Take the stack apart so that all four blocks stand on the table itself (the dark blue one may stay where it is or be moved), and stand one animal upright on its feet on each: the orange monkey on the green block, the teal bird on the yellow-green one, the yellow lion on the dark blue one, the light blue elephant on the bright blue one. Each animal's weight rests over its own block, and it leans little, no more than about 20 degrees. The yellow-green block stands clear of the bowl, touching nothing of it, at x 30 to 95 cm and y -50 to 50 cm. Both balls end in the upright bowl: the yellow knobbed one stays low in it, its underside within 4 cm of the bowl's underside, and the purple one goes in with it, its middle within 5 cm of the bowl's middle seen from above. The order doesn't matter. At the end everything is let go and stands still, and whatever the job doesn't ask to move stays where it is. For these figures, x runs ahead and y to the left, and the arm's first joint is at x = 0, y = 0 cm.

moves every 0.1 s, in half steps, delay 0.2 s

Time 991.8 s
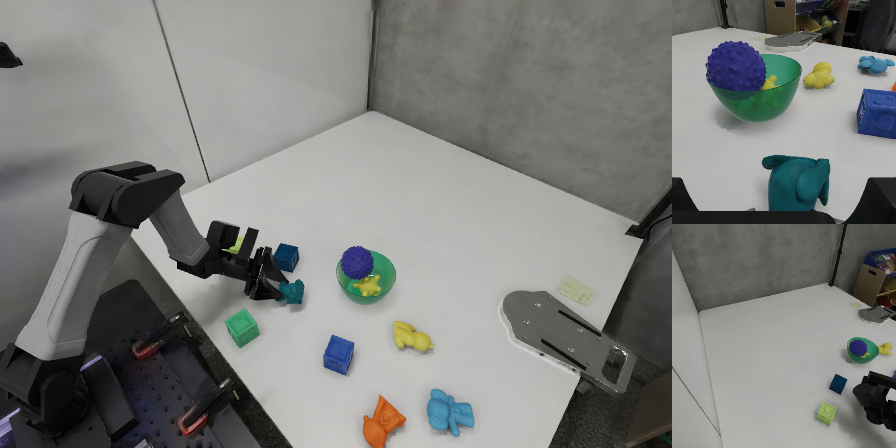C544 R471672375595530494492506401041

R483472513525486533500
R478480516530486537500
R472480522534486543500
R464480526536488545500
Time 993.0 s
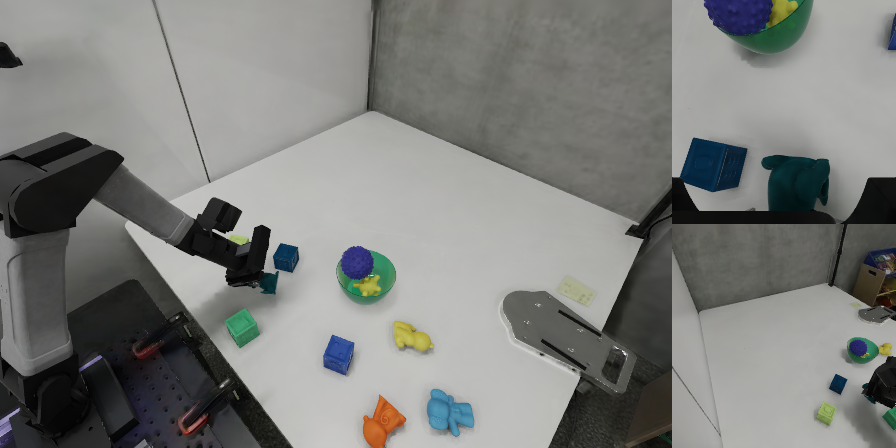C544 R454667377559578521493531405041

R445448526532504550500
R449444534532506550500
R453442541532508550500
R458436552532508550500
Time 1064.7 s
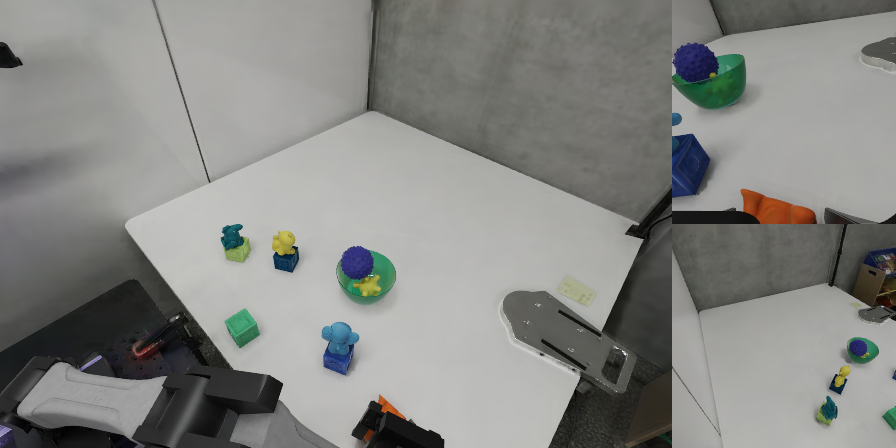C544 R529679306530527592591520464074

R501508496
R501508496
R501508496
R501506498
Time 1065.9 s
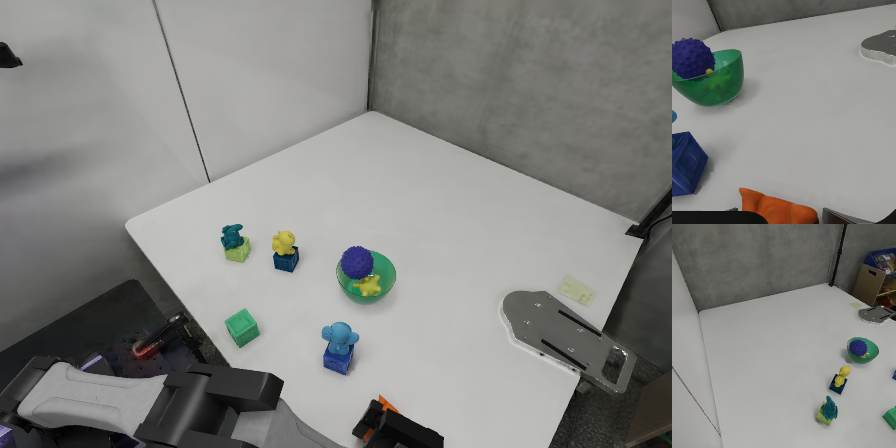C544 R529680306530529591591521463069

R502498501501498498489
R504496499501500498489
R506496500501500496495
R504498499501500498489
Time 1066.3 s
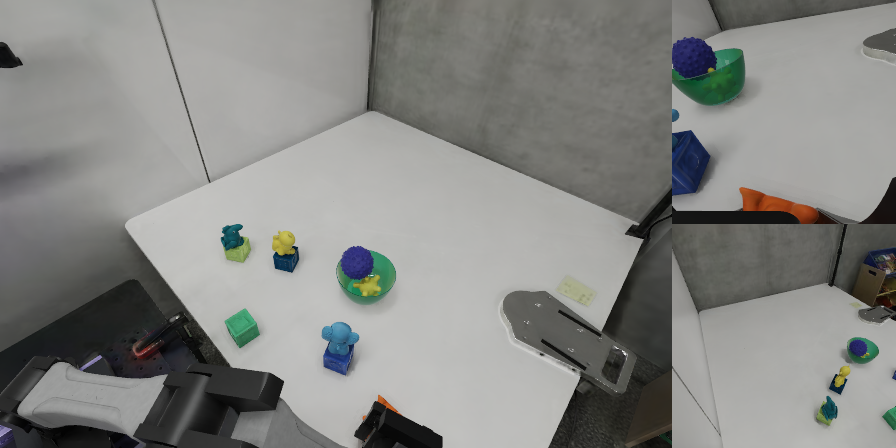C544 R529680306530529591591521463055

R504498499501500498495
R504498501501500498495
R502500501502500501495
R500500500502500501505
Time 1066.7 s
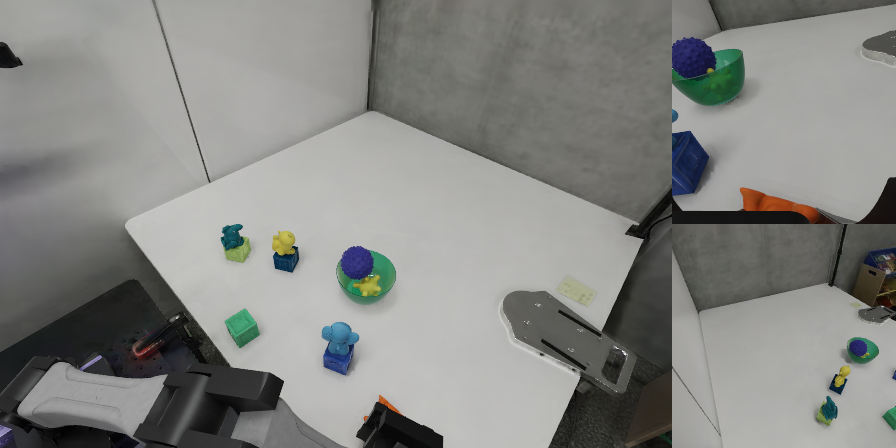C544 R529680306530529591591520463052

hold
R496502501
R496504501
R496504501
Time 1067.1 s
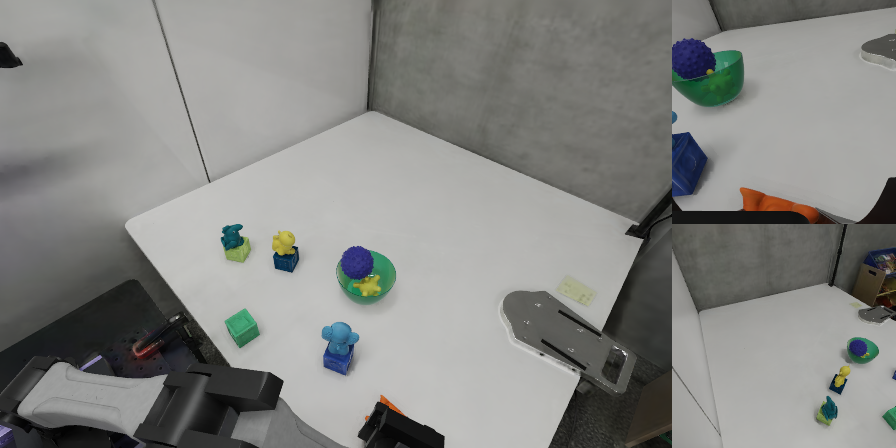C544 R530679305530529591591519464052

R496504501
R497504501
R497504501
R497504501
R498504499
R498504499
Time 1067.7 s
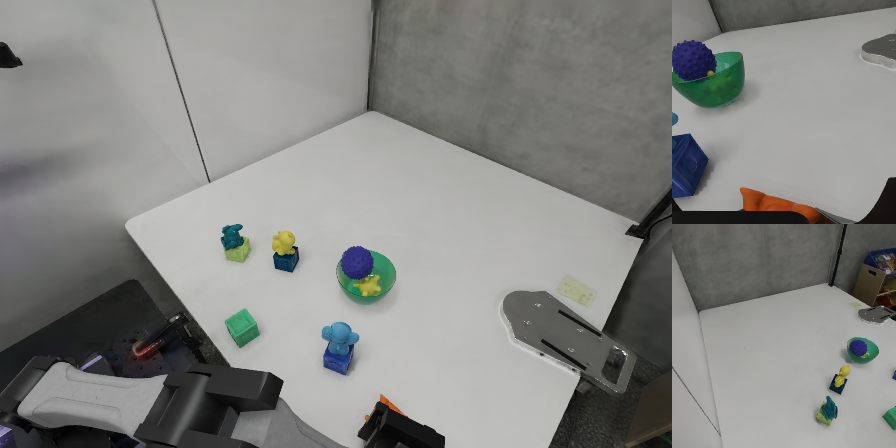C544 R530679306530529591591520464052

R498504499
R498504499
R498504499
R498504499
R498504499
R498504499
R498504499
R498504499
R498504499
R498504499
R498504499
hold
R497504501
R501468498499500497500
R502432494
R497402489499500496500
R502374482497500489500
R499344479497500484500
R488332473498502487500
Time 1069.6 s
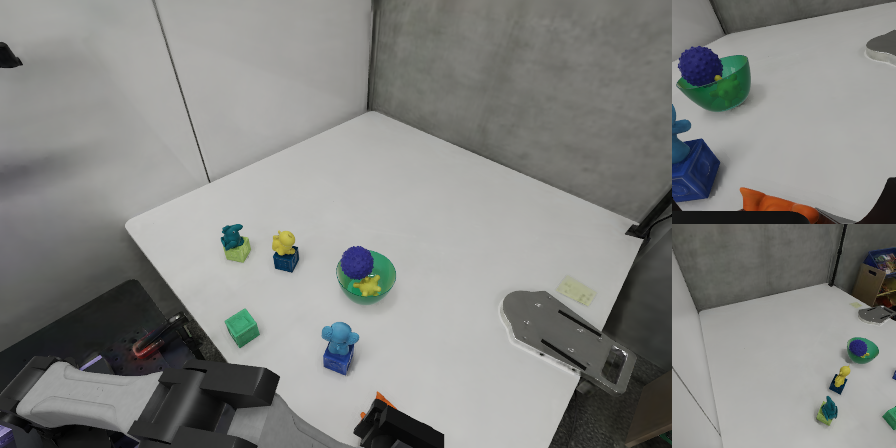C544 R527675306528529591590524464052

R481332487494500492500
R479336506489496496500
R471354539479490501500
R471368562470484503500
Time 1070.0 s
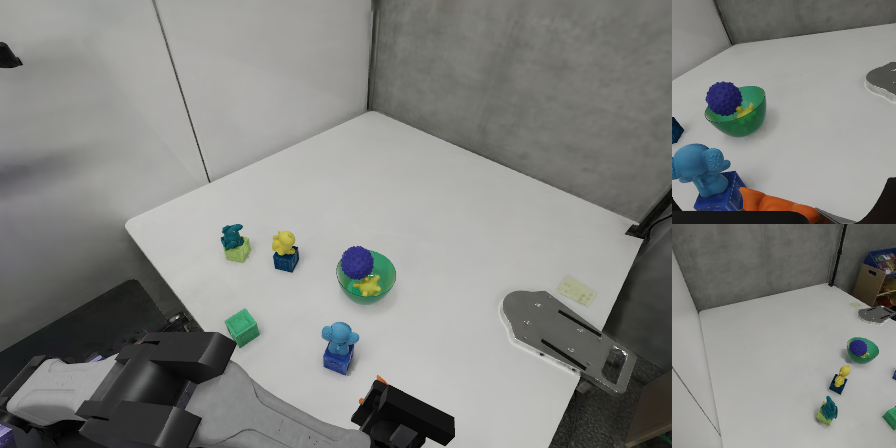C544 R524651305528529592590524465052

R477390577464480501500
R480410575463480496500
R480428561463482496500
R486448531472490497500
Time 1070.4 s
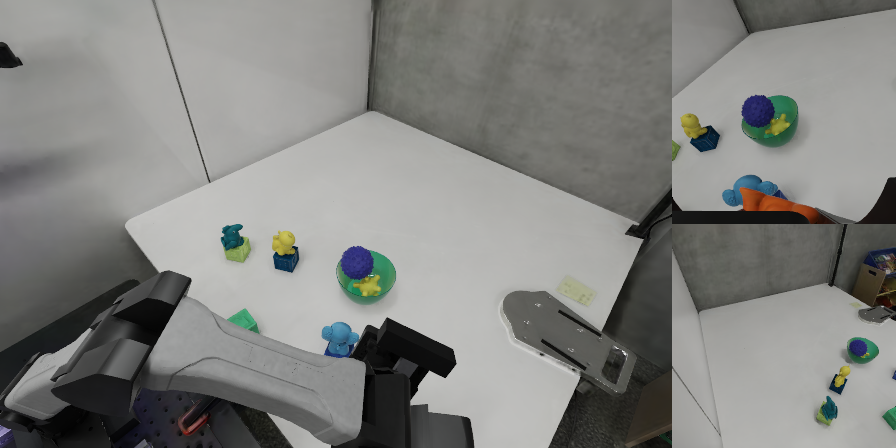C544 R518634316515540590591530471052

R479464531469490498500
R467472538466486502500
R464470539468486502500
R464476547466484500500
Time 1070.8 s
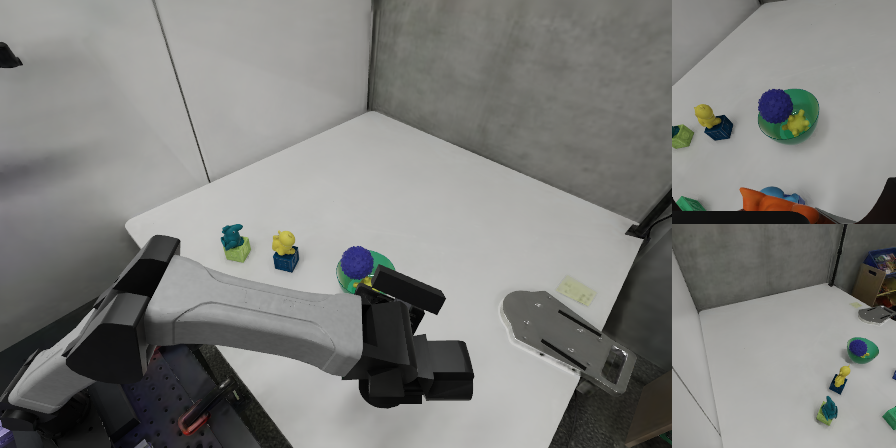C544 R513630324505552585592531476052

R457486543462482500500
R464486528466488500500
R462492527466486500500
R456500526464484501500
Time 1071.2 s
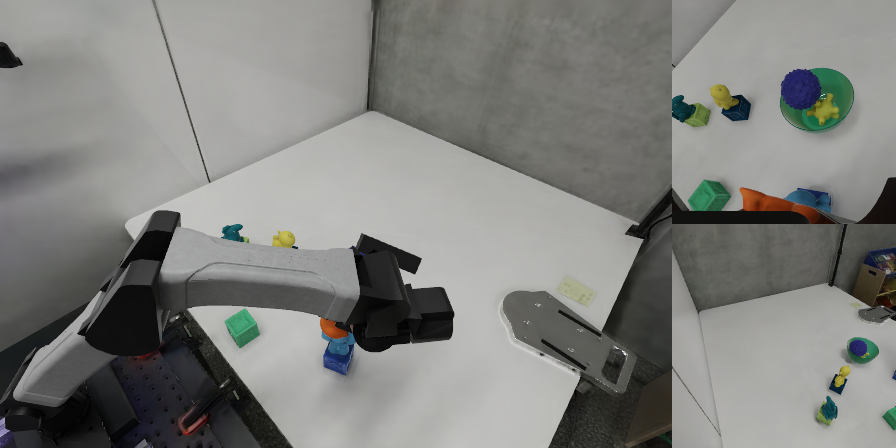C544 R505632333491564576592534482052

R460498519466486500500
R455508521465484499500
R448520519461482502500
R451516507465486503500
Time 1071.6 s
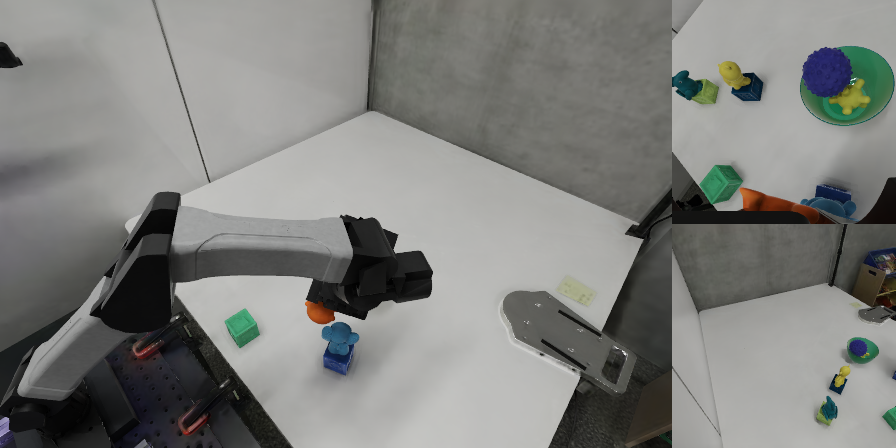C544 R498635340481574565593535487052

R445524507463482503500
R442534504459480503500
R453526497465484503500
R448530500462482500500
